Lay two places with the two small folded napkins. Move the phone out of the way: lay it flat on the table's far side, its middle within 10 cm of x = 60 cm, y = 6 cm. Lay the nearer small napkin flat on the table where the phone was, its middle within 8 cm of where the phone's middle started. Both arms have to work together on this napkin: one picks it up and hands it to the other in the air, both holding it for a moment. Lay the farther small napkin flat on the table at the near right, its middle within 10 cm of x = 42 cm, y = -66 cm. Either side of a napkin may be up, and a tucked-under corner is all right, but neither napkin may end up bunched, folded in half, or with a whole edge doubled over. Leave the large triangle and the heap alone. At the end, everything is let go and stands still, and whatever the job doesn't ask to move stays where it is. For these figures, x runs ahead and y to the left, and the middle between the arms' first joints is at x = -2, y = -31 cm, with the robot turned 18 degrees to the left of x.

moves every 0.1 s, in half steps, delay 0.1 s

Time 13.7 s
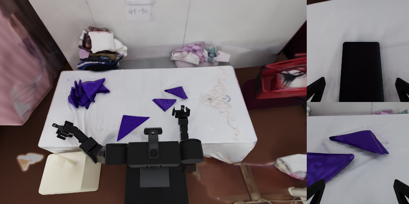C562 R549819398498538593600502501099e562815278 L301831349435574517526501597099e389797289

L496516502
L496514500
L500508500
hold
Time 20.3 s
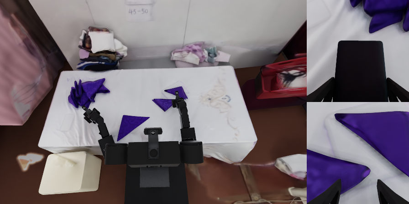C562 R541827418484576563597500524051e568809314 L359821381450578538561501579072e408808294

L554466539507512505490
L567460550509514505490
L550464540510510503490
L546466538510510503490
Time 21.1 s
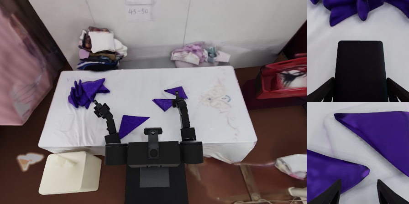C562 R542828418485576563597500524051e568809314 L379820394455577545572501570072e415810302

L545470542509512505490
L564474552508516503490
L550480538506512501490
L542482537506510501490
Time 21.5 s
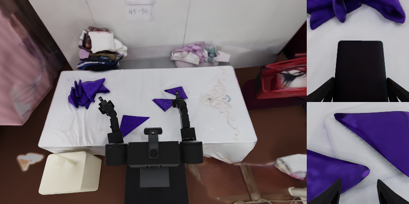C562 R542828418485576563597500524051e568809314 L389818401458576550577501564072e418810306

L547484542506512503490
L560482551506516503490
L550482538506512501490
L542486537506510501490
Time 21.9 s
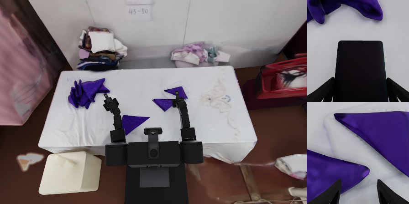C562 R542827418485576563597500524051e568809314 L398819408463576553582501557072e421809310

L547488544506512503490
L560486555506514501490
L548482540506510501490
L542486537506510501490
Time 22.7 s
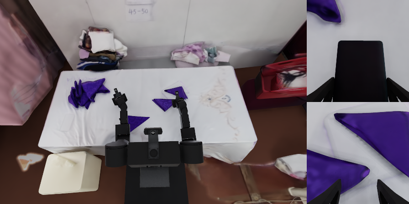C562 R542827418485576563597500524051e568809314 L416821423471576558590501544072e428807320

L545492544504512500490
L558488557506514499490
L549484542506510499490
L546488538504510498490
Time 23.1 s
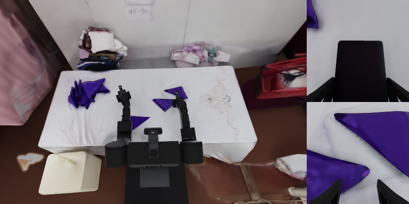C562 R542827418485576563597500524051e568809314 L424822430475576561593501537072e431804326

L549490544506514501490
L560490555504514498490
L549484542504510498490
L550484540504510498490
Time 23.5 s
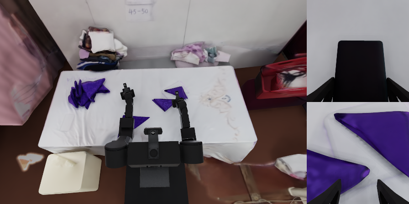C562 R542827418485576563597500524051e568809314 L433824437480576562596501529072e434801332

L549490544506512499490
L562490556506516499490e508466547
L550484540504512498490e504472537
L540496537504508502490
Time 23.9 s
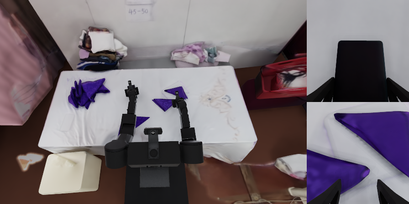C562 R542827418485576563597500524051e568809314 L443825445486576564598500521072e436797338

L537510541504506500490
L546512538502506498490
L543510531502504498490
L529512524
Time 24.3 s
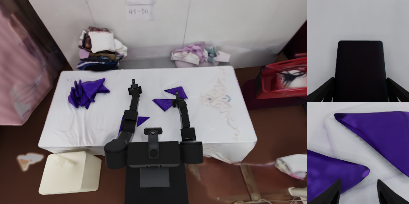C562 R542827418485576563597500524051e568809314 L449830451487575565598502518072e439793344

L522506521
L520500518
L518496518504500496490e500480518
L516486518506502497490e496484516
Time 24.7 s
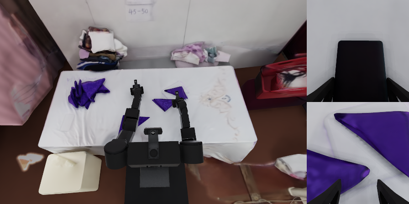C562 R542827418485576563597500524051e568809314 L452835453488576564598501518072e441790347

L504482517507504505490
L494488513506500501490
L494488513
L494488513506500501490
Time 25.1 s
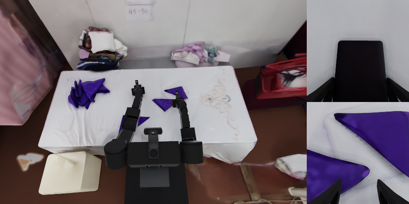C562 R542827418485576563597500524051e568809314 L455837453489576564599501516072e442788349

L497492512
L497490510
L499490508
L499490506
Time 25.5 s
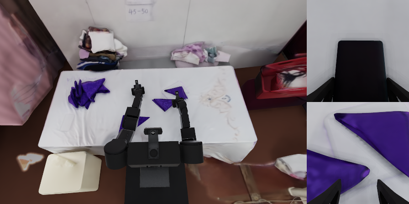C562 R542827418485576563597500524051e568809314 L454837454488575565599501516072e442787349

L499490506
L499488506
L499490506
L501488506
L501490506
L500492504
L500494502
L500494502
L500494504
L500494504
L500494502
L500496502
L500496502
hold
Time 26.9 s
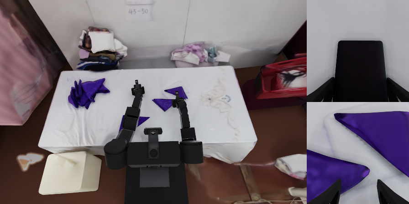C562 R542827418485576563597500524051e568809314 L454837454488575565599501516072e442787349

hold
R498514514500496500500 L500498502500500500514
R499528528500490500500 L498498500500500500513
R502524520498494500500 L500500500500500500526
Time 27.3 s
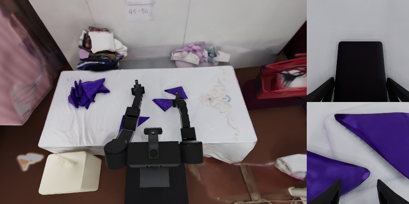C562 R541829420483576563596500526051e569809315 L454836455488574566599501516078e442787349

R505512507 L498504498500500500517
R498504498 L498510496498500500510
R496502498 L498510496
R496502498 L498508496
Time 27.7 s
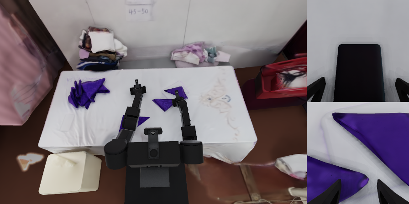C562 R542831422482576562596499528051e570808317 L454835455489574567599501516099e441787349

R496502498 L498506498
L498482498
L498462496
L503438494
L506440485
L508456481
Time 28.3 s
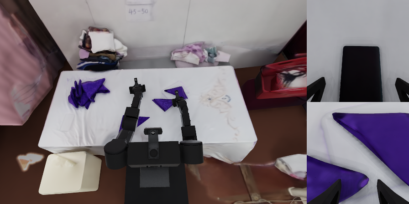C562 R542831422482576562596499528051e570808317 L454828454489576565599499517099e440789348

L508468481e484514484
L506472483e481510488
L506476485
L508482485
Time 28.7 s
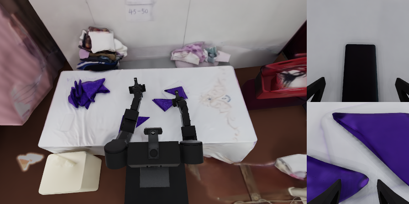C562 R542831422482576562596499528051e570808317 L454822450489575565599499517099e438791345

L510488487
L505488489
L504490486
L504490486
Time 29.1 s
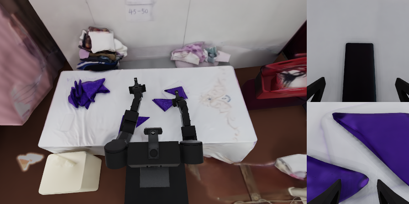C562 R542831422482576562596499528051e570808317 L455819448490575566599499517099e437793344

L505492489e488502497
L505496495e488498501
L502498496
L506498499
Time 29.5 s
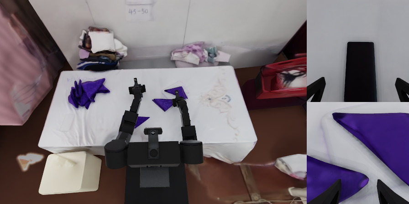C562 R542831422482576562596499528051e570808317 L454818447489574566599500517099e435793343

L508498499
L508498499
L508498499
L506498499
L504500498
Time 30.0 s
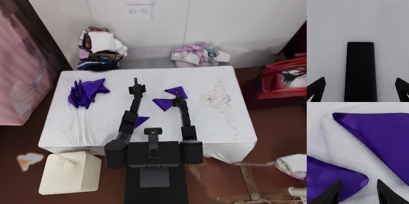C562 R542831422482576562596499528051e570808317 L455818447489574566599500516099e435793343

L504502498
L502502498
L502504498
hold
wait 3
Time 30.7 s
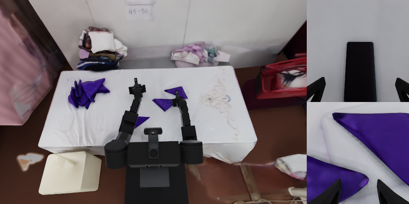C562 R542831422482576562596499528051e570808317 L455818447489574566599500516099e435793343

hold
R500506502
R500512502
R500516500
R500522498
R500522498
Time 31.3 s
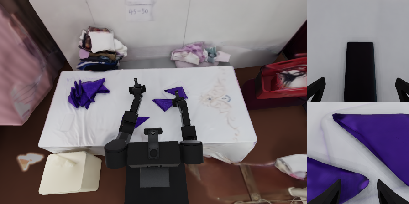C562 R542831422482576563596500528051e570808317 L455818447489574566599500516099e435793343

R502522498
R502524498
R502526496
R502524496
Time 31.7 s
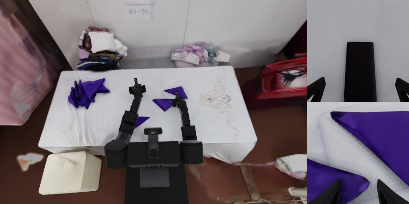C562 R542834423482575563596500528051e570808317 L455818447489574566599500516099e435793343

R503524494
R503528494
R503530492
R503528490
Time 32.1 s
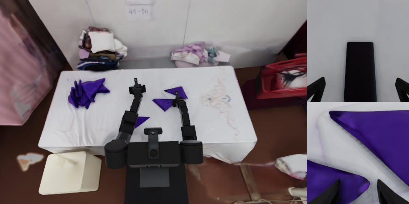C562 R542835424482574564596500528051e570808317 L455818447489574566599500516099e435793343

R503524490
R503524490
R501524490
R500500500500500500500
R500500500
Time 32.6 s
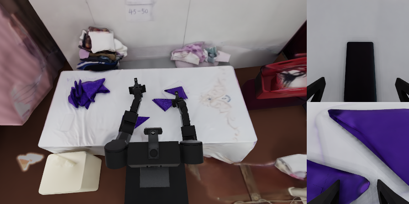C562 R542836424482575564596499528051e570808317 L455818447489574566599500516099e435793343

hold
hold
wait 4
R500502500496500500477
R500502500494502499477
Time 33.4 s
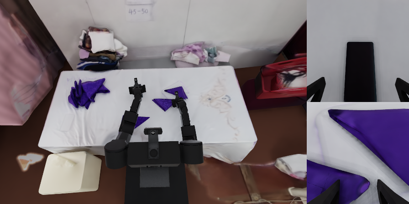C562 R542836423482575564596499528046e570808317 L455818447489574566599500516099e435793343

R502500500496502500469
R502502500498500500478
R502502502500500500482
R502502502500502502486
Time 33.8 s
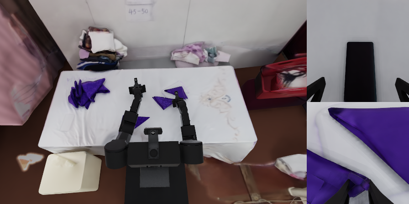C562 R542836423482576563596499528025e569807317 L455818447489574566599500516099e435793343

R502500502500502500486
R500500500498500500486
hold
hold
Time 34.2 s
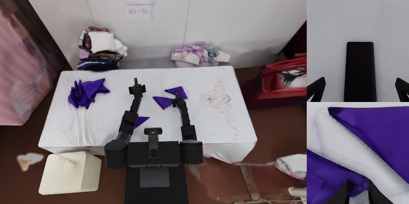C562 R542836423482576562596499528025e569807317 L455818447489574566599500516099e435793343

hold
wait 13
R498474500511500489505 L504486482500514498500
R494448497521500476500 L510472467502530496500
R483428490526498471500 L501458460508534497496
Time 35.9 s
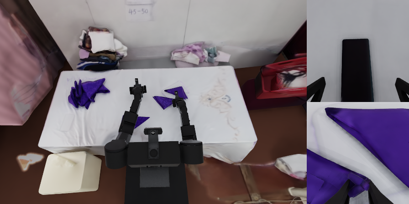C562 R543835424488576564596493526024e569808317 L458818444496575566600499508099e433794341

R473414489529494473500 L490450463510534499500
R467404492533494474500 L500446464510534497495
R465404490533494474500 L504448462510534497500
R456412483531494475500 L502454462508536499500
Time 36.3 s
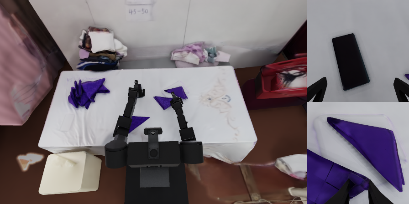C562 R542824421505566575592467523024e569809314 L460811436516573567598496482094e423797334

R454414480531494474500 L499456462508534499500
R448420476531492475500 L497454461508532499495
R449422474531494475500 L501456460506534497495
R445428469529494475500 L501456462506534497495
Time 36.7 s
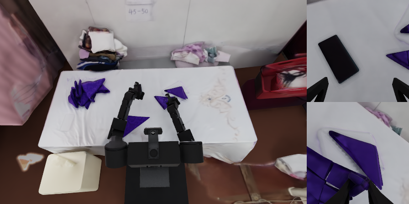C562 R537813418518550585581444516024e568810312 L463804427536570561589494455090e413796330

R440432467529492477500 L494458463508532499500
R440438463529492477500 L494456463508532499500
R442446461529494477500 L496456463506532499500
R440452459527494477500 L498454468508534499495
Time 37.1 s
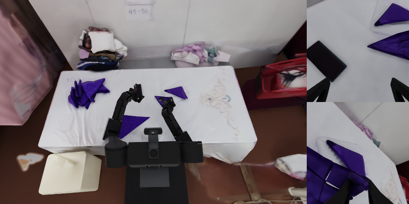C562 R528805412526530592566425506024e565811310 L465798418553568551574493433086e405793329

R438458458525494477500 L498452468508534499495
R444452459527488479500 L498450470508532499494
R448450462522482482500 L502454468508534499500
R464430462521474490500 L504456466508534499500e456452515
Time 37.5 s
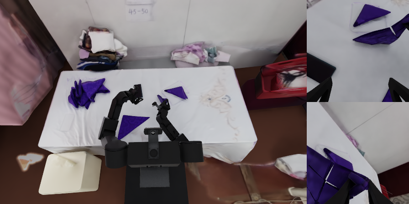C562 R518799405526510596551414496024e564812308 L467791409567564537553493416079e399788329

R474410463521464496500 L500458470508532499500e453446519
R493428473516478500500 L490476485505518505500
R493438477516478500500 L498478486504518502495
R479448475516466500500 L508470469504532498495
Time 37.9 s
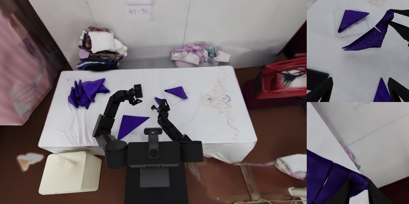C562 R514791401509502600546411497024e571810308 L468784402575562524534495406077e392781331

R487444470519462496500 L509466473504534498495e474444529
R495450473519464494500 L504472484504530500500e474438533
R487452472519462496500 L522484486504528504495
R485456472516466498500 L539488493502522500495
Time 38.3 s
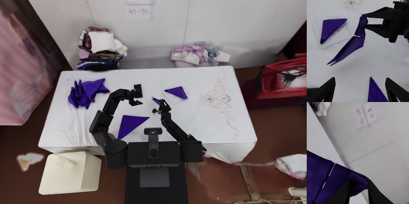C562 R511787398484494599543410502025e581806307 L472779395580560506509498400070e390773336

R492458479514478500500 L539490495502516498500
R490460481512480501500 L534492500502510498494e511478527
R486458482512478501500 L528494503502508498495e507474527
R492460483512482499500 L519498506502508504500
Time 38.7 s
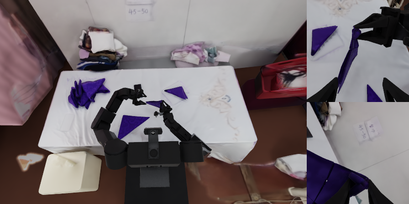C562 R510786395469490595541409504025e588803307 L480778392581558497497499400062e393771342

R492460483512484501500 L517498508500506502500
R490462483510486501500 L519496506502506500500
R492464485508488501500 L518492504502506498500
R488460480512482501500 L507494507
